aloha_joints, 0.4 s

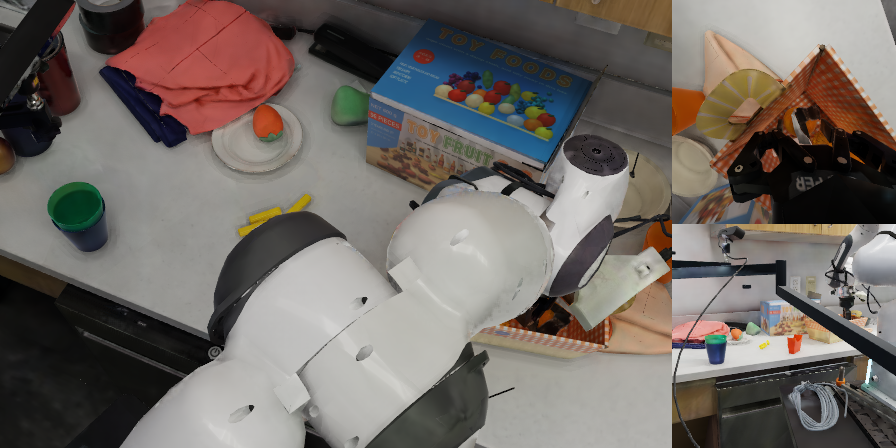R joints -19 38 12 -101 -18 139 -71, 658 -105 42, 1 -8 -100, -97 25 -3, 69. Camera 66 -216 1060, 42 36 -84, 66 -76 0
[-0.336, 0.660, 0.217, -1.761, -0.316, 2.420, -1.246, 0.78]

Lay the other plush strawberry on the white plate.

[-0.343, 0.660, 0.224, -1.763, -0.310, 2.416, -1.252, 0.77]
